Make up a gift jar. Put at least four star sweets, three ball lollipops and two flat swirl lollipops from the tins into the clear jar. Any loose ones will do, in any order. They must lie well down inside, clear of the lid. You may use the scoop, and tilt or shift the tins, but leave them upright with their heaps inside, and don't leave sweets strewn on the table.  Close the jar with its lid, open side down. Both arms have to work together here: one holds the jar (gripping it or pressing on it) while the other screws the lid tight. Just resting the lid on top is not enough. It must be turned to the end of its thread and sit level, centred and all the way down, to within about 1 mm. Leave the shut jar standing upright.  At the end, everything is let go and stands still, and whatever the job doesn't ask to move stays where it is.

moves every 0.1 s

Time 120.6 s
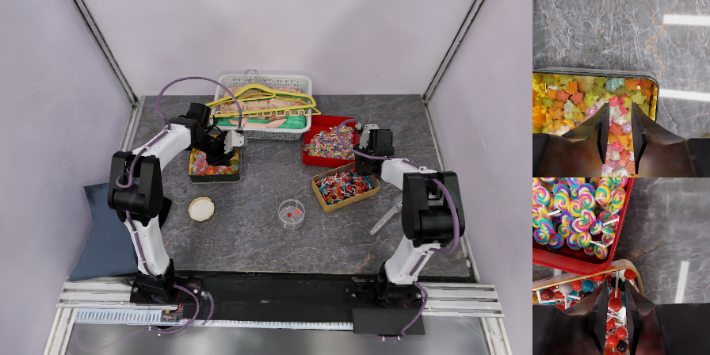C560 R567739397491577563599500514015 L462729397562577512505512401021

L511509493495507496500
L511507494496506496500
L512503495497505496500
L512502496497504496500
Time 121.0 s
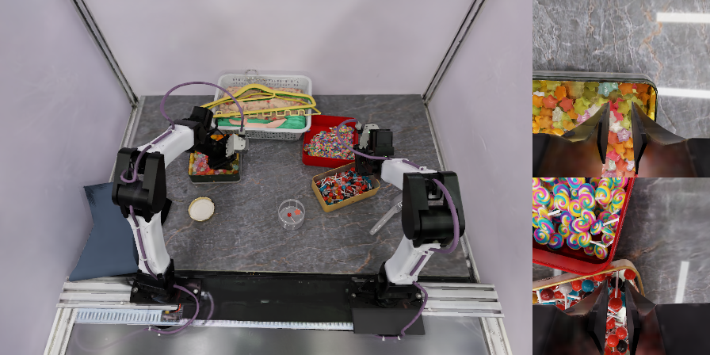C560 R567739397491577563599500514015 L463734396562578508503508400021

L512503497497504495500
L512503498497503495500
L512503499497503495500
L512502499497503495500
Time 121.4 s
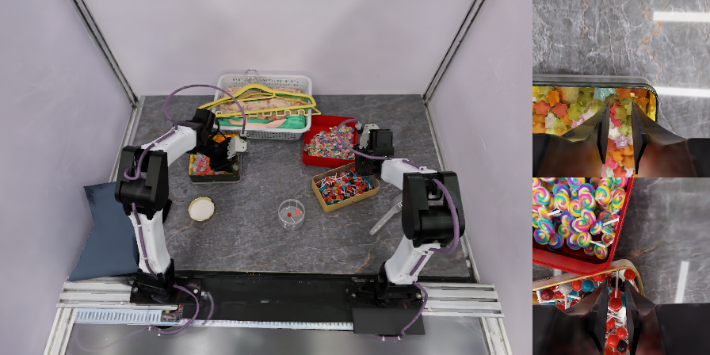C560 R567739397491577563599500514015 L463737396562578506502506400021

L512500499498503495500
L511496499498503495500
L511493500499503495500
L510491499499503495500
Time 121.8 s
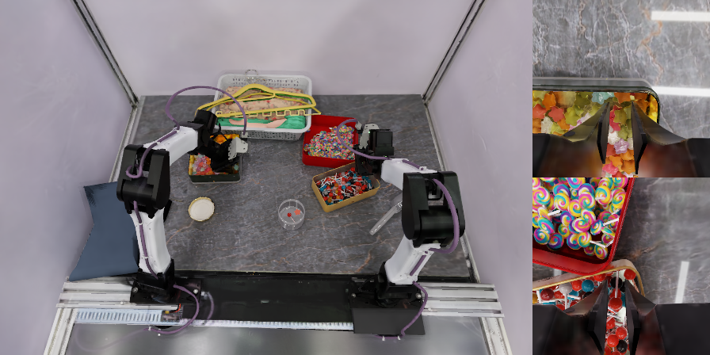C560 R567739397491577563599500514015 L464738396562579506502505400021

L510492499499503495500
L510492498499503495500
L509493498498502496500
L506496496498502497500
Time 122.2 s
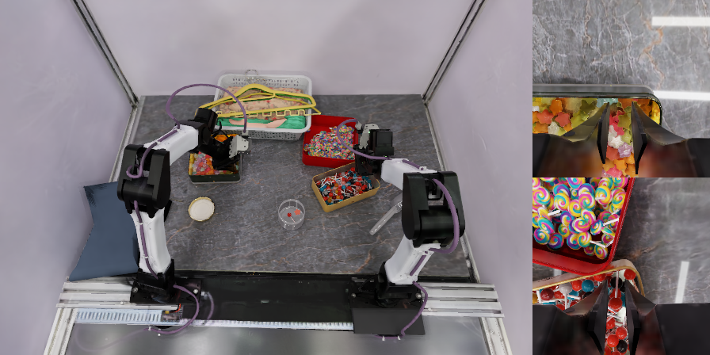C560 R567739397491577563599500514015 L466736397564576505501506400021

L503499495498501498500
L500501495
L499502497
L498502498
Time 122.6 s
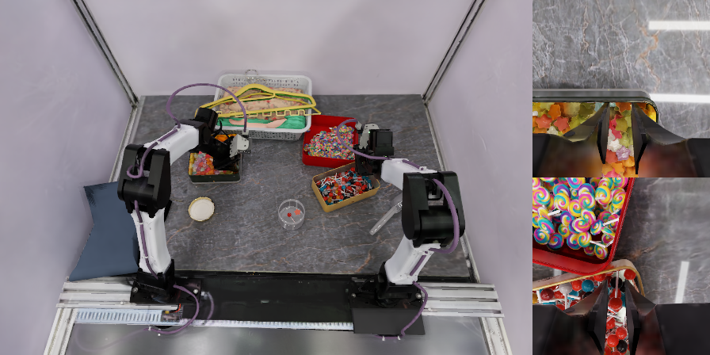C560 R567739397491577563599500514015 L467736396566575504500505400021

L498502498
L498502498
L498502499
L498502499
L498502499
L498502499
hold
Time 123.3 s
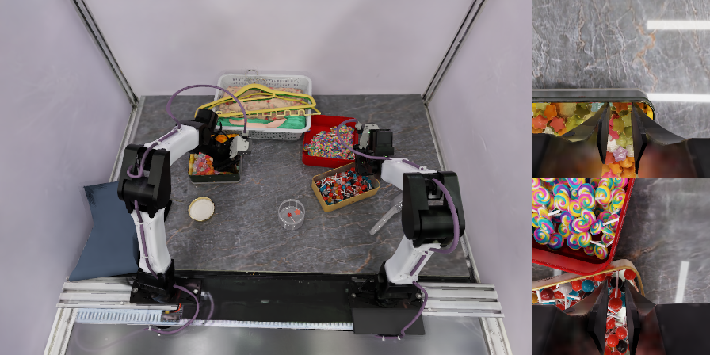C560 R567739397491577563599500514015 L467737395566575503500504400021

hold
L499499502
L500499502
L500499502
L500499502
R500500500500500500485 L500504502500500501500
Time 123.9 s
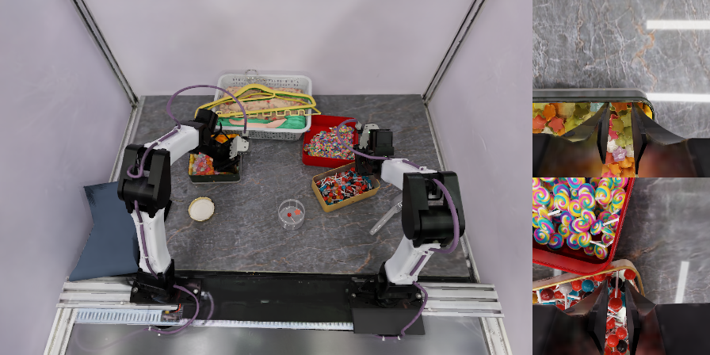C560 R567739397491577563599500514012 L467737395566575503500504400021

R500500500500500500485 L500508502498500501500
R500500500500500500491 L500512502
L500515503497500502500
R500496499501500500500 L500513503
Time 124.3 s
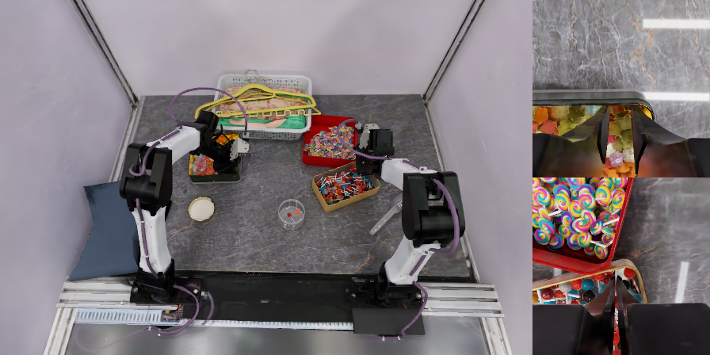C560 R567738397491576564599500514001 L466740395565576500500501400021

R500492500 L500510504498500501500
R500489500503500500500 L500506505
R500489500 L500505505
R501486499503500500500 L500503504
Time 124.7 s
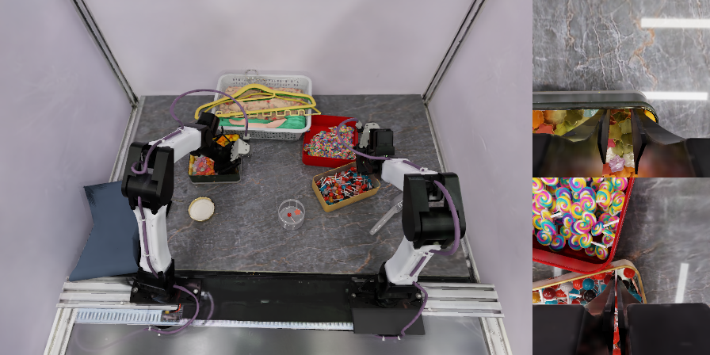C560 R567737398491576565599500514001 L466742395565576500500500400020

R501487499503500500500 L500502504
R500487498503500500500 L500502504
R500487497503500500500 L500502504
R500490497 L500502504
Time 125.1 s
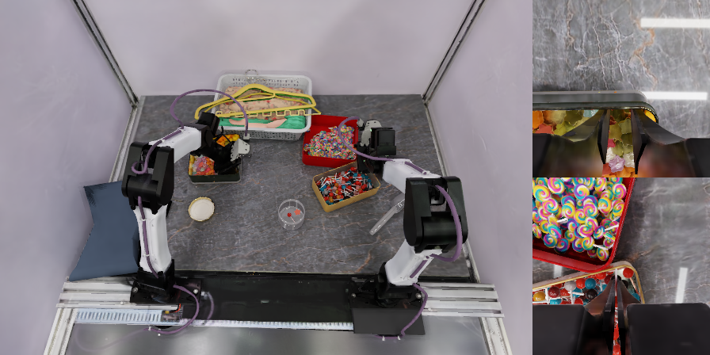C560 R567734398491573567599499514001 L467742395565576499500499400020

R500493497 L500502504
R500496497 L500501503
R500498497 L500500503
R500498497 L500500503
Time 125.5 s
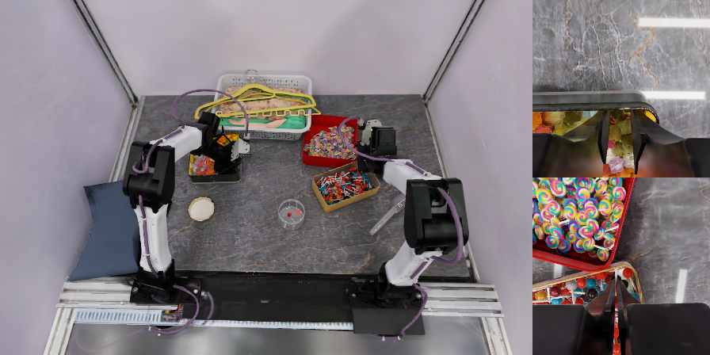C560 R567733398491573568599499514001 L467742395565576498500498400020

R500498497 L500500503
R500498497 L500500503
R500498497 L500500503
R500500498 L500500503
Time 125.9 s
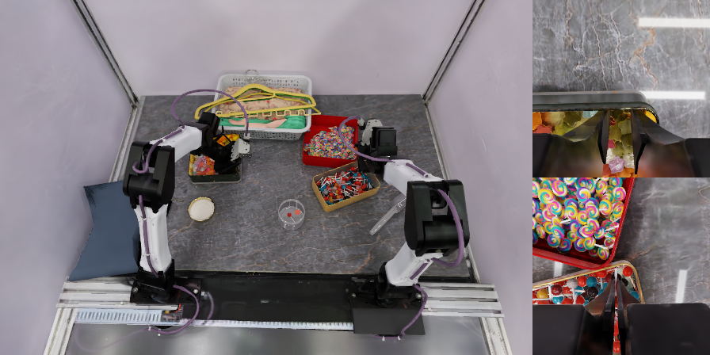C560 R567732398491572568599499514001 L467742395565576498500498400020

L500500503
R500502499 L500500503
L500500503
L500500503
L500500503
R500486500503500500500 L500500503501500500487
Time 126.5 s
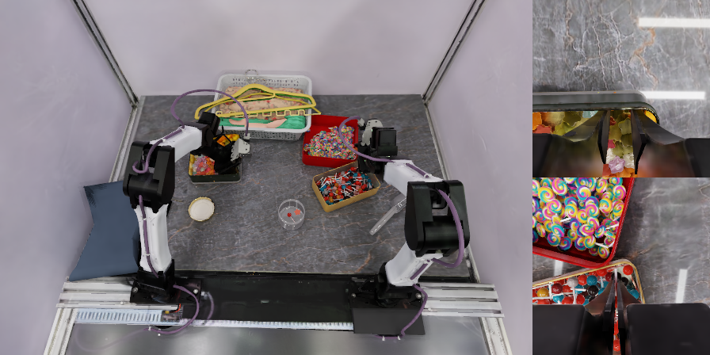C560 R567732397491573568599499514001 L467742395565576499500498400018

R500471499506500500500 L501500503501500500487
R500467499507500500500 L500499501501500500491
R494459496508502501500 L500500498
R488461492507504502500
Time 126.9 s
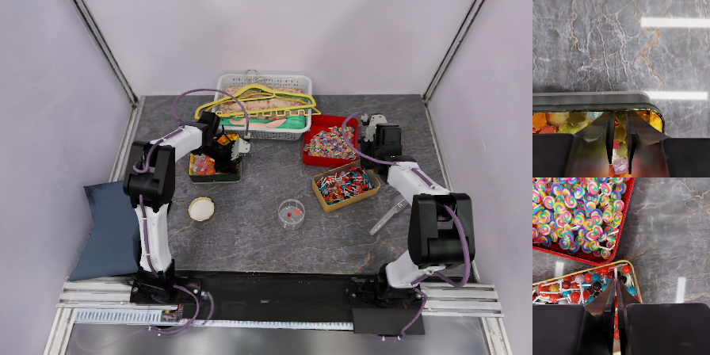C560 R567722396491568573599499513001 L467742396565576499500499400010

R487472490504504502500
R478482485501507502500 L500495498
R473494480498510503500 L500491498502500500500
R468503474495513503500 L500487499
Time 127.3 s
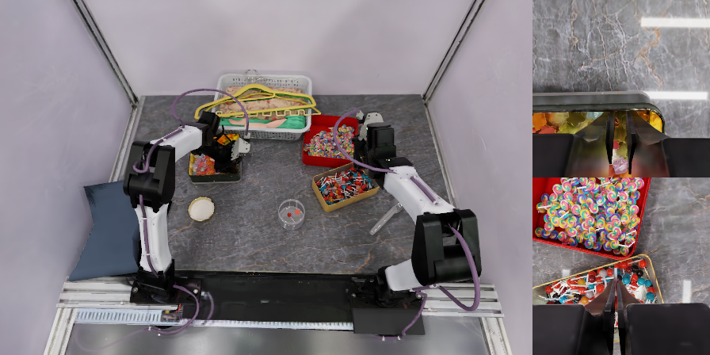C560 R559716392492565575600501510001 L467742396565576499500499400010

R467505471494515504500 L500483498504500499500
R471503472494518503500 L499479499505500499500
R473501473495519503500 L499475498506500499500
R473501473495519503500 L499475498505500499500
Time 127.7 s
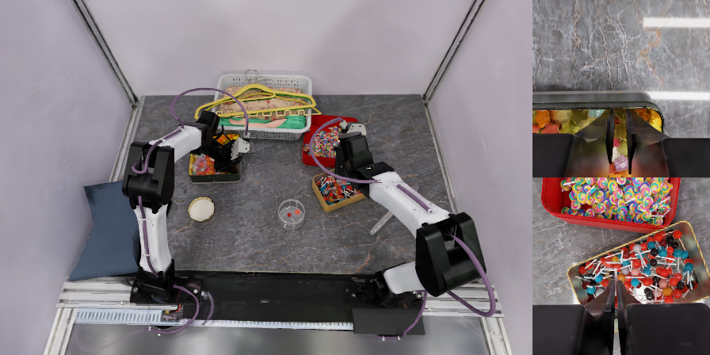C560 R546718383497570571600505500001 L467741397565576501500502400010

R473498474496520503500 L500479497504500499500
R472494477497520504500 L499484495
R471490479498520504500 L499489493
R470490481498521504500 L499489491
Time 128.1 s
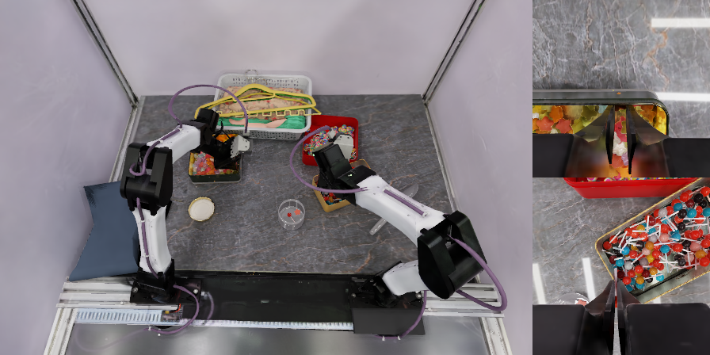C560 R535717373502574568599510487001 L467739398565576505500506400010

R471496480497521503500 L499489490
R471500478496521501500 L499490490
R472501476495520501500 L500493490
R472500477496520501500 L500498492497500500500
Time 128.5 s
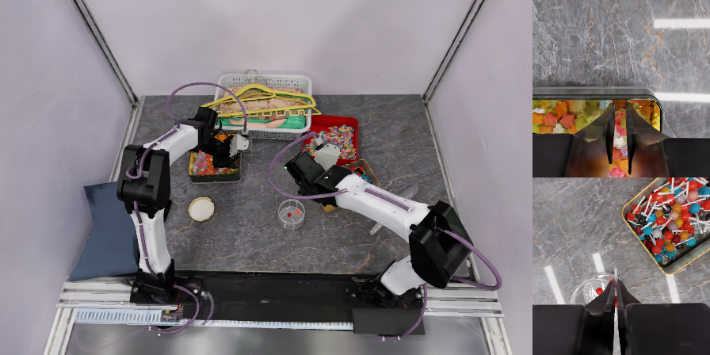C560 R522717365507577563595514473001 L466735397565576506500508400010

R473502477496520500500 L500503493496500500500
R473506477496520499500 L500504495497500500500
R478507479496518498500 L501503497
R488518487497514495500 L501503499
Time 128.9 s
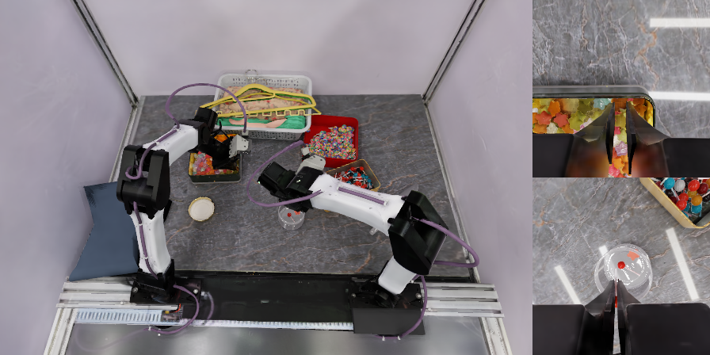C560 R511719358512582557590515459001 L466735396565576504500505400010

R498526494497511493500 L501502500
R504522501499507492500 L501502500
R504523503499504492500 L501502500
R504521503500502492500 L501502500
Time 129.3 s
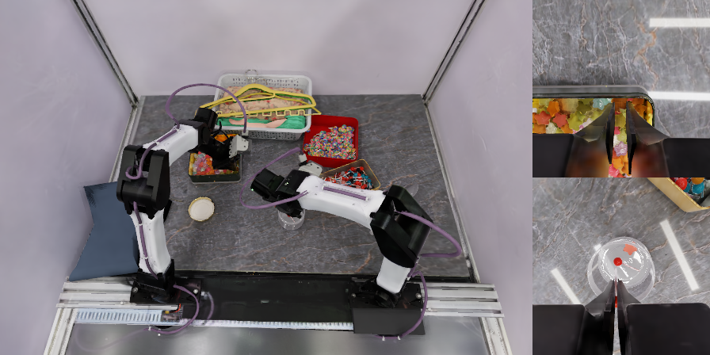C560 R510725356519583552587511452001 L466735396565576504500505400010

R504523504500501492500 L501501501
R504520504500501492500 L501501501
R505519504501500492500 L501501501
R505517503501500492500 L501501501
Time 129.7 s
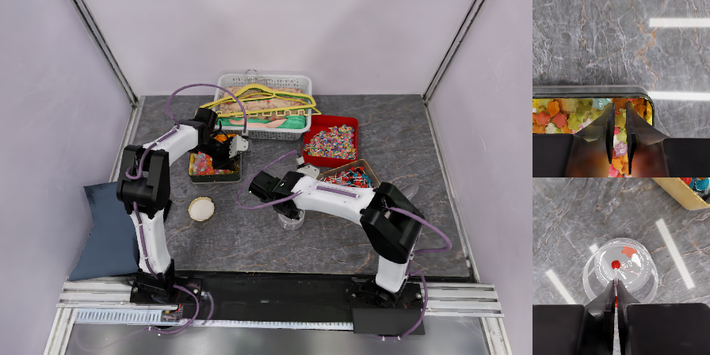C560 R510730357521584551587508451001 L466735396565576504500505400010

R505517503501500493500
R506518503501500492500
R506518502501500492500
R506517503501500492500
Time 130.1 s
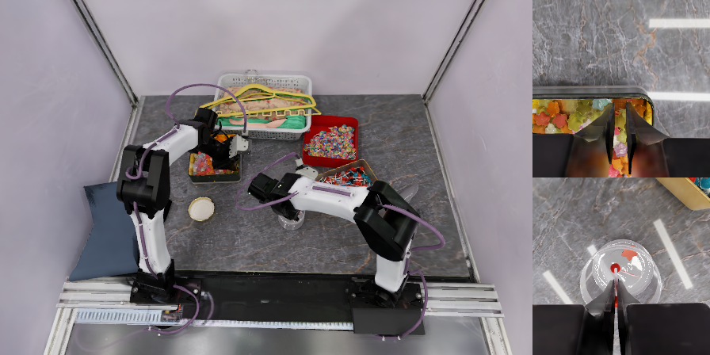C560 R510733357523584550587506451001 L466735396565576504500505400010

R506517502500499492500
R507514502501499493500
R507511502501499493500
R507508502501499494500
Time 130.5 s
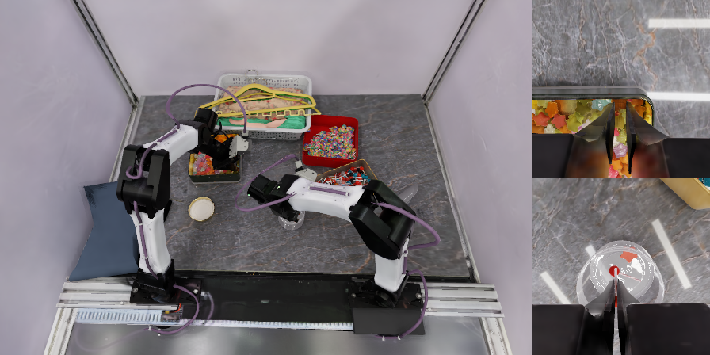C560 R510735357523584549587505451001 L466736396565576504500505400010

R506506502501499494500
R506506502501499494500
R507507502501499493500
R506506501501499494500
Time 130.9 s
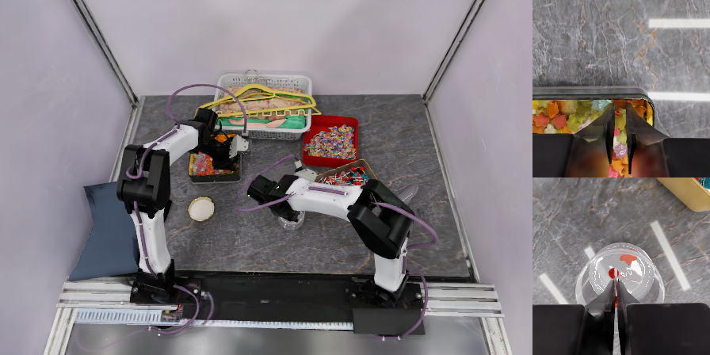C560 R510736357525583550587503451001 L466736396565576504500505400010

R505504501500499495500
R503500500500499497500
R502499499
hold
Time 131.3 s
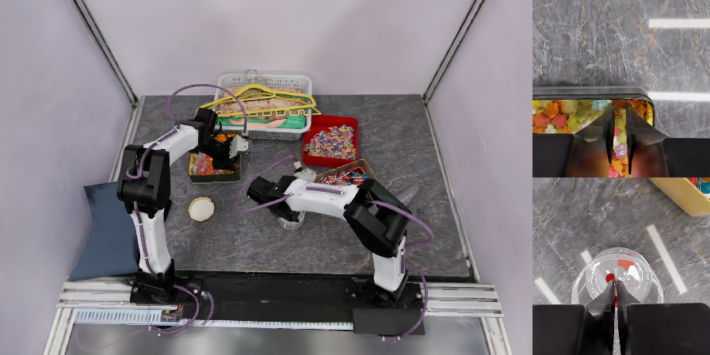C560 R511737358527582551587502451001 L466736396565576504500505400010

hold
hold
hold
hold
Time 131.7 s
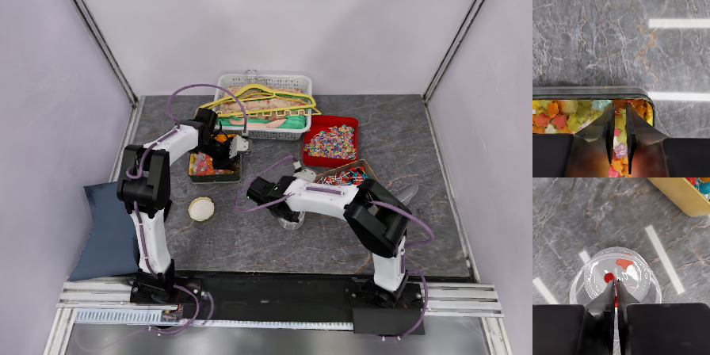C560 R512737357528582551587501451001 L466736396565576504500505400010

hold
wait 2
R498499500500500501518
R499499500500500501518
R499499501500500501515
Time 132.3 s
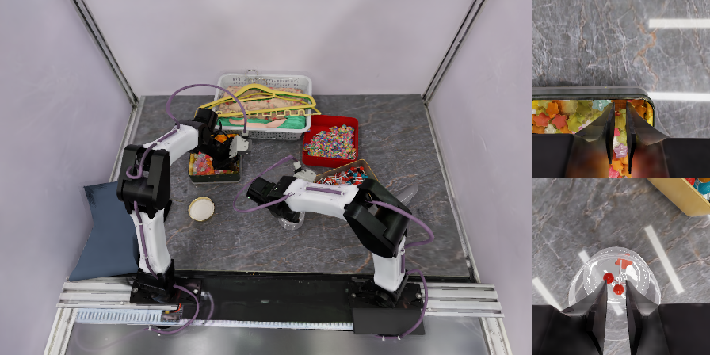C560 R512737357528582550587500451017 L466736396565576504500505400010

hold
hold
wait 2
R499484500502501504500
R499469500504501506500
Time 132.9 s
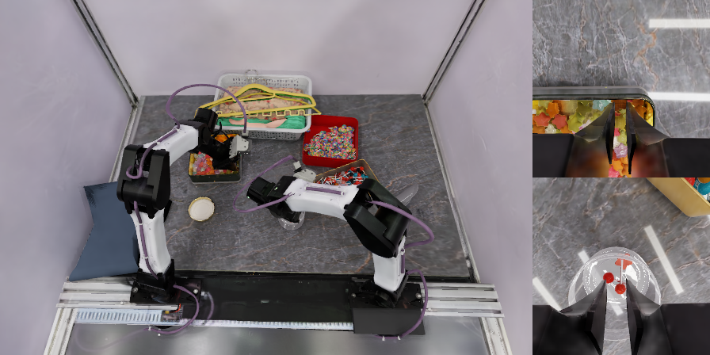C560 R512736357528582551588500452018 L466736396565576504500505400010

R499462500505501508500
R505451509507497510500 L500481498503500499500
R510447517508494510500 L500463497507500498500
R518460528507490506500 L507457491507498498500
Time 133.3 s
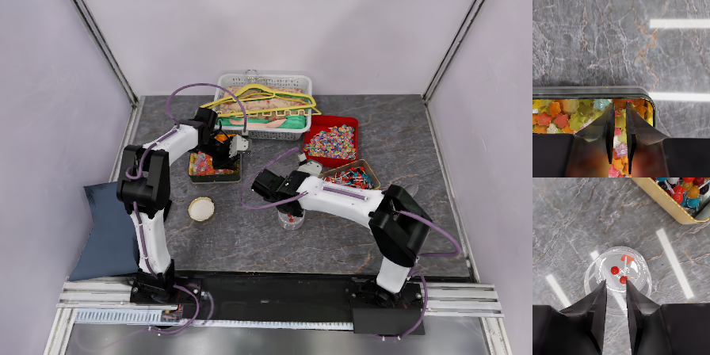C560 R513723359519580557589510455018 L466734396565575505500507400010

R525477536505487502500 L514453484507495498500
R527495539503484498500 L520458477505493498500
R518504529501485497500 L517476478502493499500
R514501530503483499500 L519490478499490500500
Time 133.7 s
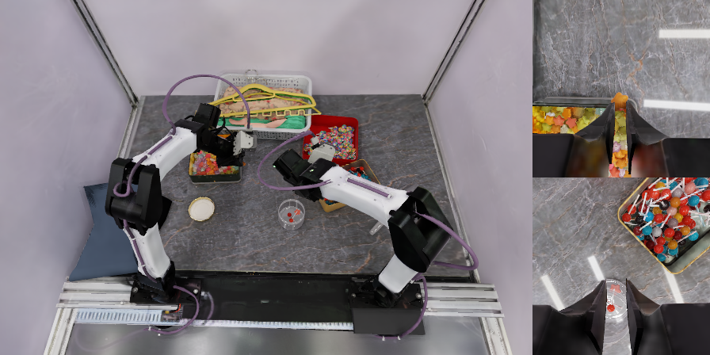C560 R523721369517579560593508464018 L474721391569572511502513401010

R512496533505482500500 L521499479497486501500
R517494540506481501500 L526501474497484502500
R513493534506485502500 L522496480499486501500
R511492535506483502500 L522492484501484501500
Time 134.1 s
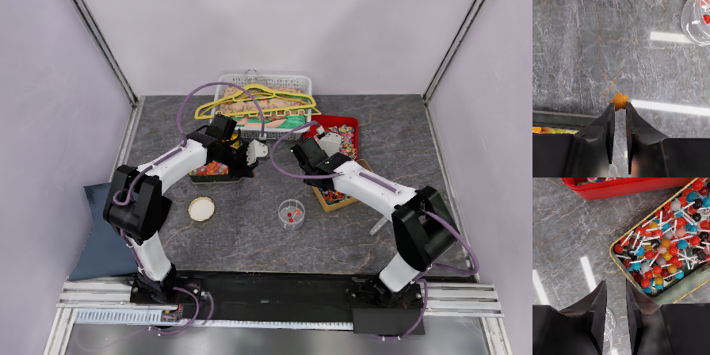C560 R530721378511577562597505476018 L483722382567573512510507401010

R510492535506482501500 L522491486501482500500
R515492541507480501500 L526495482500481500500
R513493535506485501500 L521495484500484500500
R511495535506483501500 L521494485500483500500
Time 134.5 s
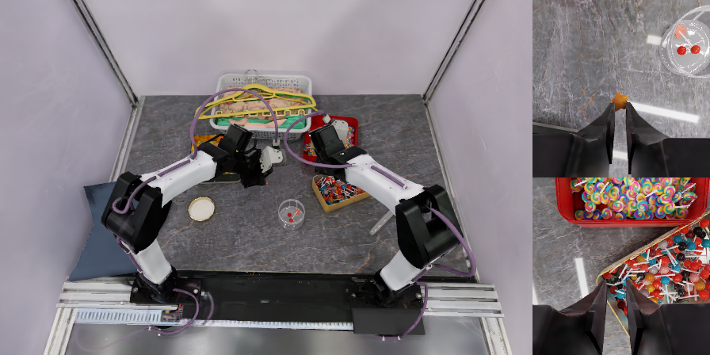C560 R537720388505576565599504488018 L492722374565574516519504402010

R510497536506481501500 L521493487501481500500
R514498543506480500500 L526493483501480500500
R512497539506484501500 L521494485501483499500
R509493542507483501500 L521493486501482499500
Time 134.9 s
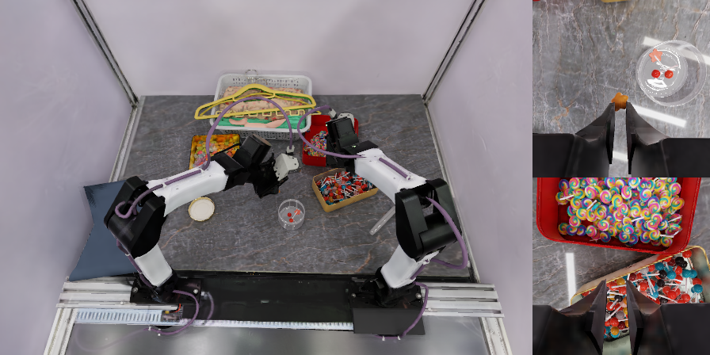C560 R544722395499576564600500502018 L501722367562576520529502404010

R506487545509481502500 L520493488501480499500
R511485552510480502500 L525492485501479499500
R511487545510484502500 L522492487502483498500
R502488531509488502500 L522497490501482499500
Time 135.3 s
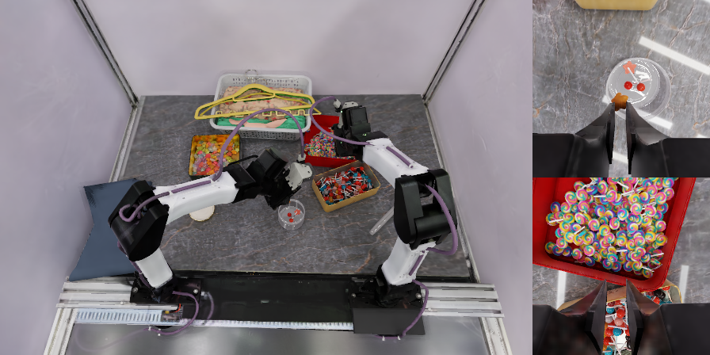C560 R551722405492575566599498514018 L508722358559577524539499408010

R493489519508491503500 L523502495501481499500
R490487515507493504500 L522504498502482500500
R491487515507495504500 L517514501501486501500
R491488514507496504500 L508518507502489502500
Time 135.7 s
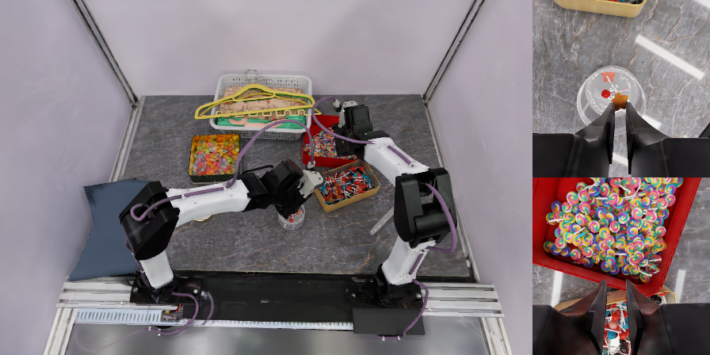C560 R550722406489575566598498519018 L514726353554580527548497412010

R491488514507497504500 L502518514503491502500
R492489513506498504500 L501511515504492501500
R495491510505499503500 L501508514504494500500
R497495507503500502500 L501507513504495500500
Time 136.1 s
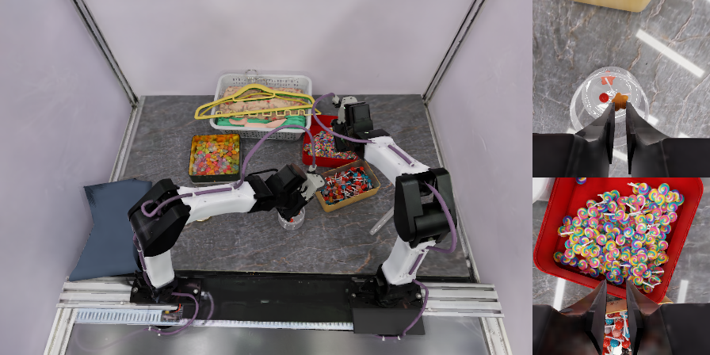C560 R548719409485570569598499521018 L515731354551582527550497413010

R499500502 L501508512504495500500
R500502500 L500509512504495501500
R501502499 L499509512504495501500
R501502498 L499508512504495501500
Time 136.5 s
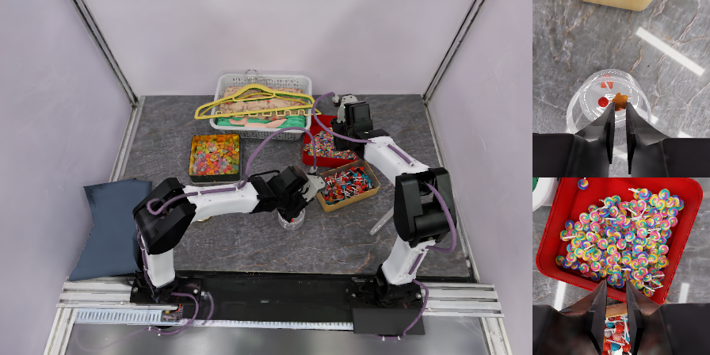C560 R548719410485570570598500521018 L515734354550582526550497414010

R501502498 L499508512504495501500
R501502498 L498506511504495501500
R501502498 L498503511504495500500
R501502498 L498500511505495500500
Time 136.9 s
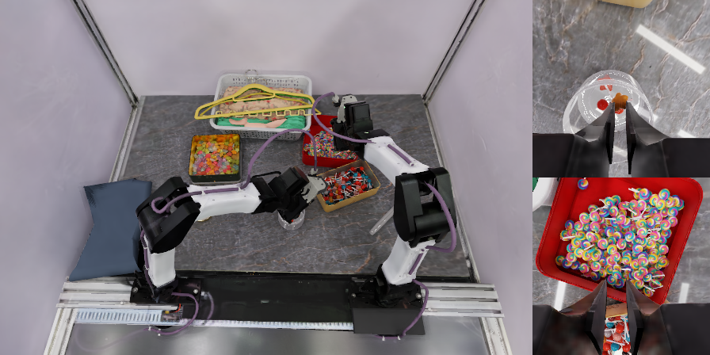C560 R548719410485570570598500521018 L515736354549583526550497414010

R501502498 L498499511505495499500
R501502498 L498499511505495500500
R501502498 L498500511505496500500
R500502498 L497500509504496500500
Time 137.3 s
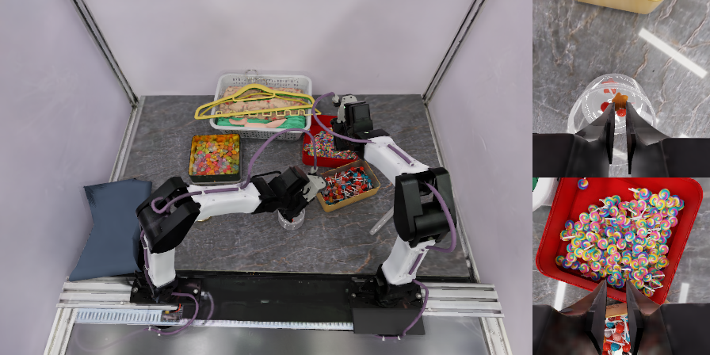C560 R548719410485570570598500521018 L516736356549582529552499415010

R500502498 L497501506503497500500
R500501498 L496502503
R501502498 L496503501
R500502498 L498501500
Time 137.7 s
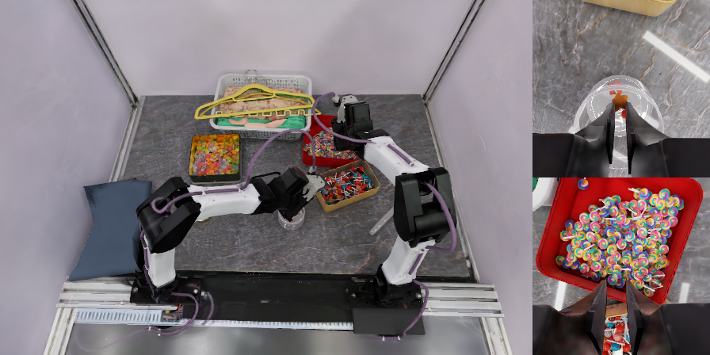C560 R548719410485570570598500521018 L515736357548582532554501416010

R500501498
R500502498
R501501498
R501501499
R497505512499499500540 L500499499499501500511
R494508526499499500540 L500499499499501500511
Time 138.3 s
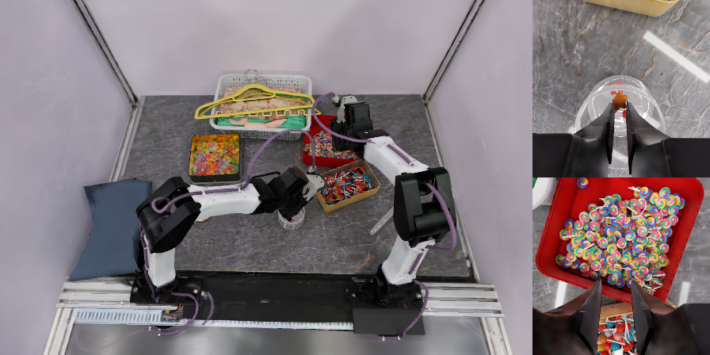C560 R548720410485570569598500521042 L515736357548582532554501416015

R492509537500500500540 L499484499501501498510
R491506542501500500529 L499469498503501495500
R493500535502500500525 L499463498503501494500
R495494523503500500513 L490457505504498493500
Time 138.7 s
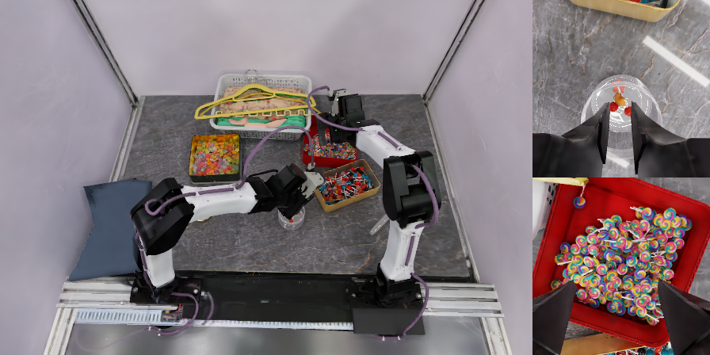C560 R546724421485572568598500521084 L515731358551579534555501416021

R497492513 L480459512504495494500
R499493506 L476470513503495497500
R500492506 L469483516501493499500
R500492506 L466493518500493500500
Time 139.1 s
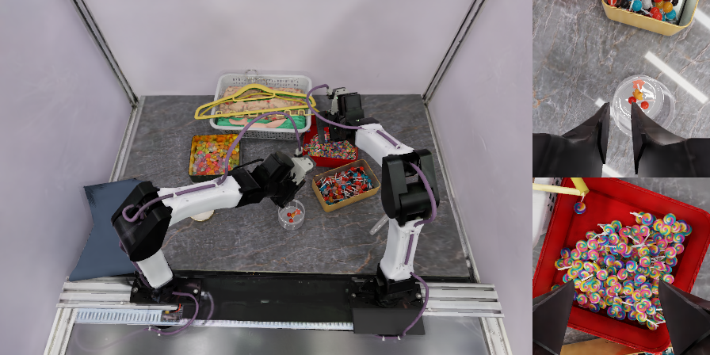C560 R546724421485572568598500521084 L509721364553574541561501421021

R499493506 L461500521500492501500
R499493506 L470500515500494501500
R500494505 L473496516501495500500
R501498503 L474493517502495499500
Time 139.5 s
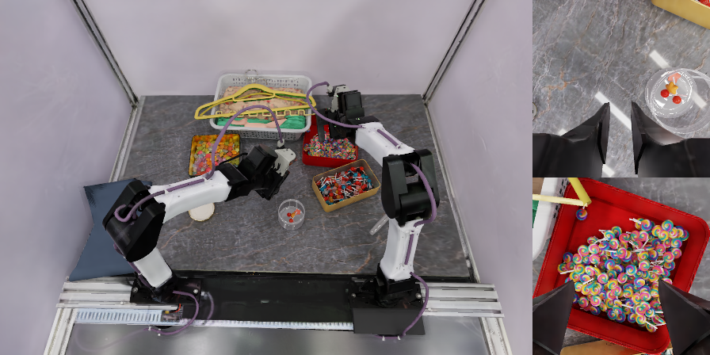C560 R545722423485570570598500521084 L498723370547576546569501428021

L468493522502494499500
L474492519502495499500
L475492519502496499500
L477492518503496499500
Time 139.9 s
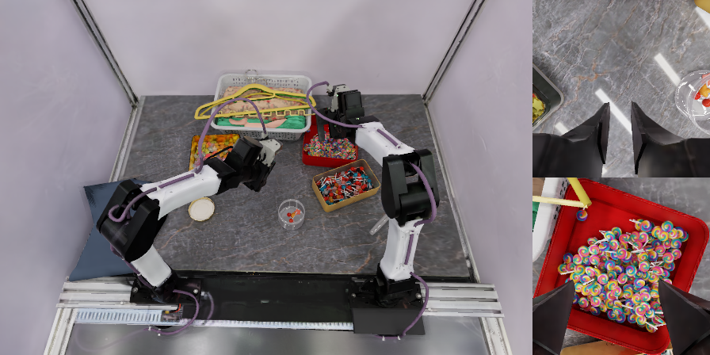C560 R545722423485570570598500521084 L488723378542576550576501435021

L471493522503495499500
L476492519503496499500
L476491520503496499500
L477491521503496498500
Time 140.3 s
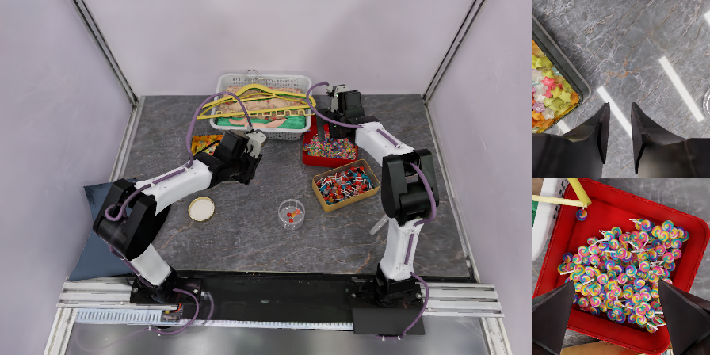C560 R545722423485570570598500521084 L479724384536576554582502442021

L472491525503495498500
L478491521503496498500
L479491522504496499500
L480491523504497499500
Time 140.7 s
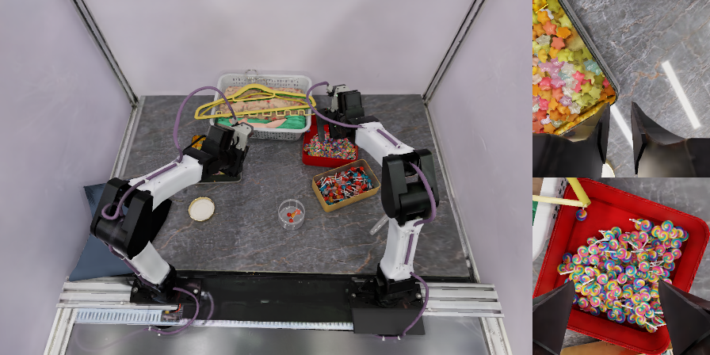C560 R545722423485570570598500521084 L469724390531576557587502450021

L474491529504495499500
L479491526504496499500
L480495528503496499500
L482500529502497499500
